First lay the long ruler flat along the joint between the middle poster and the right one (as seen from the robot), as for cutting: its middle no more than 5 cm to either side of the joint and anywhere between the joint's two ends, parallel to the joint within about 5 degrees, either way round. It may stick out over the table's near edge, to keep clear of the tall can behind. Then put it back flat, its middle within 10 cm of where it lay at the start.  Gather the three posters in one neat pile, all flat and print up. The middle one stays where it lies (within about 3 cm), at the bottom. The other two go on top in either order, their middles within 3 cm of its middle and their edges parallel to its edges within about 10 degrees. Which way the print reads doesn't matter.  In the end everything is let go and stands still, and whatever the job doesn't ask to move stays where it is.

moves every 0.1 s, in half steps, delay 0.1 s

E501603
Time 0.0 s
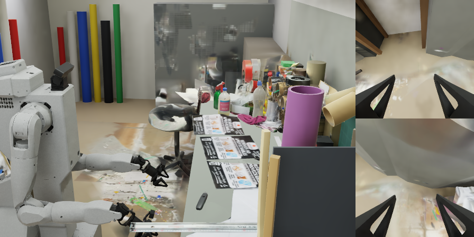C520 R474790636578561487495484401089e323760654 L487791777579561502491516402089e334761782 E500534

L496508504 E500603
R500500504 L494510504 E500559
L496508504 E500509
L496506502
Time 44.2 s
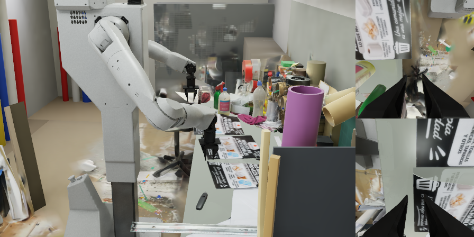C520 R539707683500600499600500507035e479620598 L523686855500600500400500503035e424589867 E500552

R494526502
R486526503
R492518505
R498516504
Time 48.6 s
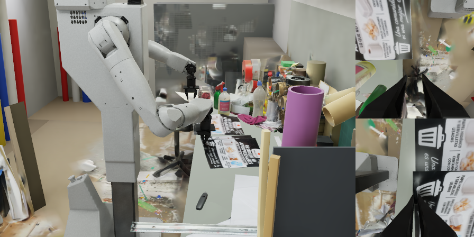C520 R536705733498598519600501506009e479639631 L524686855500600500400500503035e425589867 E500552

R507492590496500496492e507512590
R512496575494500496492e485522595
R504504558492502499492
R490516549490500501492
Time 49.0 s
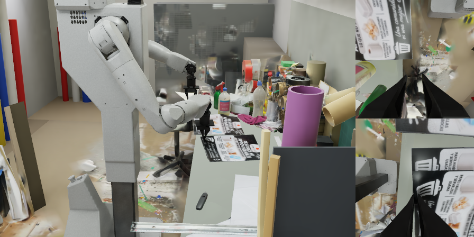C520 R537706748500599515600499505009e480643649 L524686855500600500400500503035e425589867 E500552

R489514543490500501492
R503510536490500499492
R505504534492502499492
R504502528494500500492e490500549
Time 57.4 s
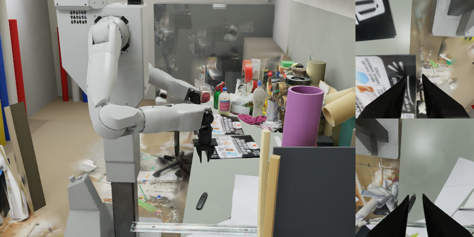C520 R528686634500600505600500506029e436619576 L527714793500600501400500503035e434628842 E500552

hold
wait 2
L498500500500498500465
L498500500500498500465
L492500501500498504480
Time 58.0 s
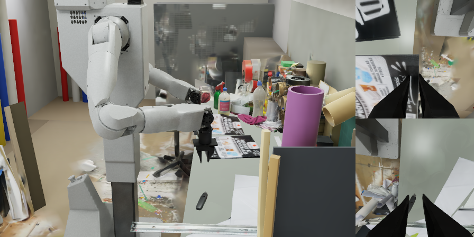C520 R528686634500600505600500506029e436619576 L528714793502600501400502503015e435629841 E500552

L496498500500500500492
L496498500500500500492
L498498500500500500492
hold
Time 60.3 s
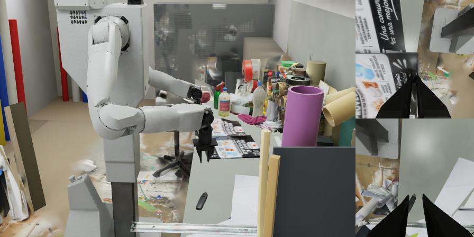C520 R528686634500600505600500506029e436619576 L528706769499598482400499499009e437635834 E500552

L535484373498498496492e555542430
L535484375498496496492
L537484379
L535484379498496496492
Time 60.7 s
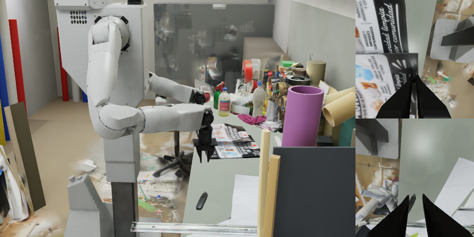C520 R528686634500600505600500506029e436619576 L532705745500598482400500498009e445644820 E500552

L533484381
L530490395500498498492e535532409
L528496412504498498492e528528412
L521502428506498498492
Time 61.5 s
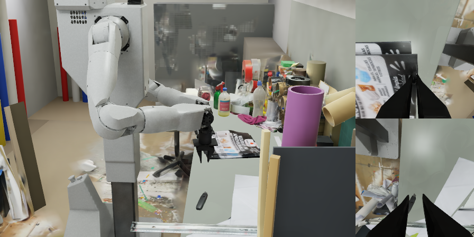C520 R528686634500600505600500506029e436619576 L536709715500600492400500495009e457652794 E500552

L511502461506500498492
L500502474
L506496494
L512490505
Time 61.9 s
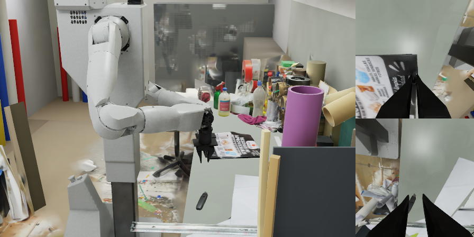C520 R528686634500600505600500506029e436619576 L536711709500600496400500496009e458654787 E500552

L512490505
L512492503
L512492503
L510492503
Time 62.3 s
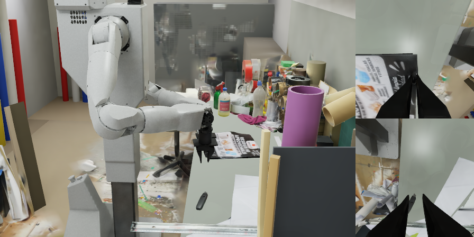C520 R528686634500600505600500506029e436619576 L537711709500600496400500496009e458654787 E500552

L506494502
L502496502
hold
hold
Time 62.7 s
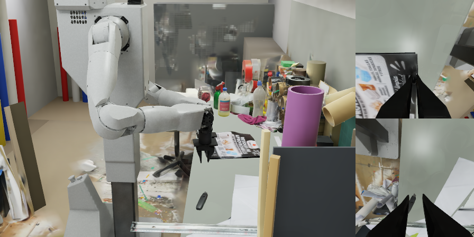C520 R528686634500600505600500506029e436619576 L538710710501600496400501496009e458654787 E500552

hold
L500498500500500500522
L500498500500500500522
L500498500500500500517
hold
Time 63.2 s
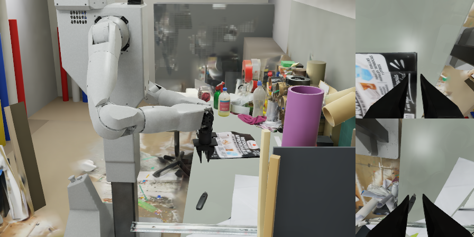C520 R528686634500600505600500506029e436619576 L538710710501600496400501495028e458654787 E500552

hold
hold
hold
L500480500
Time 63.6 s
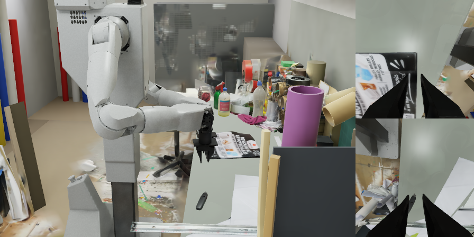C520 R528686634500600505600500506029e436619576 L538710710501600496400501495029e459654787 E500552

L500464500
L500440506
L499426514e499494514
L485440547e474498532
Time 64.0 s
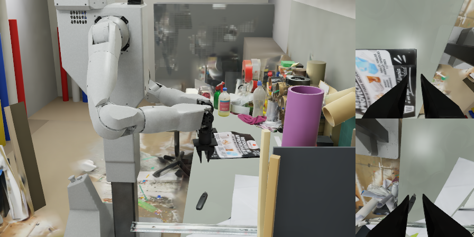C520 R528686634500600505600500506029e436619576 L538702711500600496400500495029e460653790 E500552

L473462570
L443486602
L437490629
L440484639
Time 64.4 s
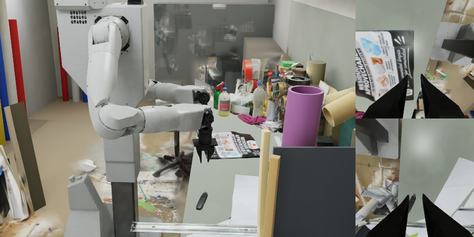C520 R528686634500600505600500506029e436619576 L533693726502600495400502495029e453651801 E500552

L442482635e417464598
L445486616e422462584
L443490601
L452494576
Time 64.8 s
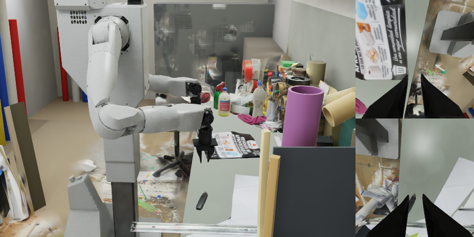C520 R528686634500600505600500506029e436619576 L525689751502600496400502494029e439645820 E500552

L461496563
L471496542
L478494532
L487498517
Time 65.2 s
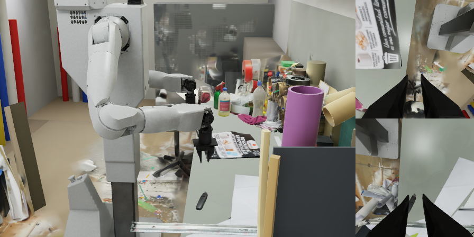C520 R528686634500600505600500506029e436619576 L519688763501600496400501494029e431639829 E500552

L492500507e499488512
L496500498e503492508
hold
hold
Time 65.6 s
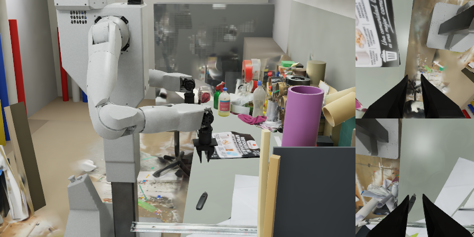C520 R528686634500600505600500506029e436619576 L517688765501600496400501495029e430638831 E500552

hold
hold
hold
hold
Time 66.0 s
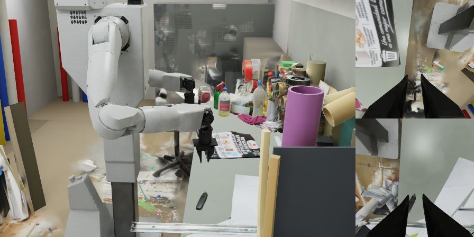C520 R528686634500600505600500506029e436619576 L517688765501600496400501495029e430638831 E500552

hold
hold
hold
hold
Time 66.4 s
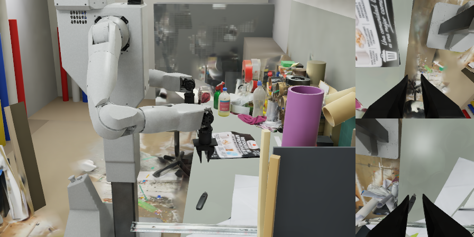C520 R528686634500600505600500506029e436619576 L517688765501600496400501495029e430638831 E500552

hold
hold
hold
hold
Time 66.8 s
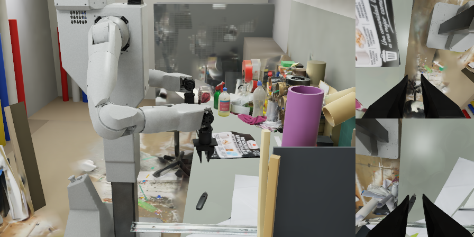C520 R528686634500600505600500506029e436619576 L517688765501600496400501495029e430638831 E500552

done
